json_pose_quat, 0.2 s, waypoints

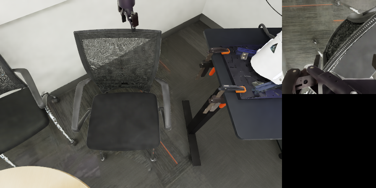R 594 -276 216, -1 2 -100, -51 86 2, 88. Camera 560 415 755, -2 -48 -87, -100 4 0
{"arm": {"position": [0.594, -0.276, 0.216], "rotation": [0.001, 0.264, -0.964, -0.012], "gripper": 0.088}}

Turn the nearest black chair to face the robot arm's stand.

{"arm": {"position": [0.596, -0.278, 0.160], "rotation": [-0.001, 0.429, -0.903, -0.004]}}
